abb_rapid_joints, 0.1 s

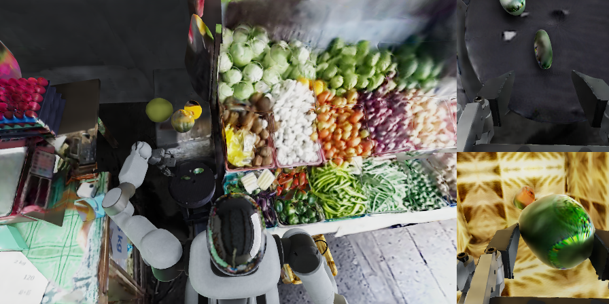R joints -101 65 36 71 15 -28 -3, 22 -505 252, 9 -22 -97, -3 -98 22, 55. L joints 2 -47 42 -47 -13 -12 74, 549 308 550, -4 -47 -88, -100 8 0, 57. Camera -94 26 1868, 50 -3 -86, -6 -100 1
T_ROB_R: MoveAbsJ [-101.4,64.8,36.2,71.5,15.3,-28.3,-3.0], vmax, fine, tool0;
T_ROB_R: g_MoveTo 55.2;
T_ROB_L: MoveAbsJ [2.3,-47.1,41.9,-47.2,-12.9,-12.1,74.4], vmax, fine, tool0;
T_ROB_L: g_MoveTo 57.5;

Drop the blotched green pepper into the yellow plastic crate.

T_ROB_R: MoveAbsJ [-96.6,65.9,32.9,65.7,12.7,-28.3,-0.6], vmax, fine, tool0;
T_ROB_R: g_MoveTo 44.8;
T_ROB_L: MoveAbsJ [2.4,-46.9,41.7,-47.3,-12.9,-12.1,74.4], vmax, fine, tool0;
T_ROB_L: g_MoveTo 57.1;
